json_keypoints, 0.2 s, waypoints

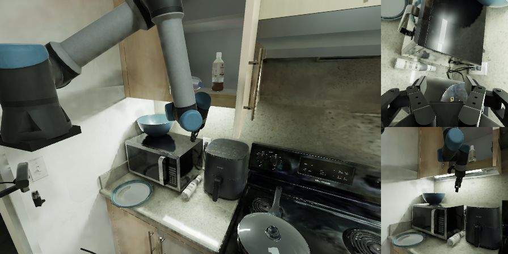R 558 -284 434, 55 28 -79, 83 -3 56, 61. Camera -307 -546 789, 90 30 -32, 32 -95 0
{"arm": {"points": [492.5, -317.4, 529.4, 524.3, -283.0, 411.7, 591.6, -285.1, 457.3]}}

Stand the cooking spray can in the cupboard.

{"arm": {"points": [512.3, -326.0, 427.3, 527.7, -301.5, 304.0, 588.2, -266.7, 345.0]}}
